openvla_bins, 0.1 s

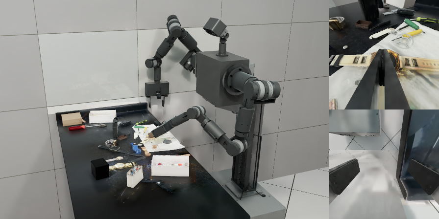R -54 -28 2331, -3 94 33, -93 9 -35, 86. L -76 140 1909, -71 40 58, 49 -30 82, 0. Camera 811, 0 -94 -34

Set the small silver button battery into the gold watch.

128 128 128 128 128 128 255 129 128 128 128 128 128 0
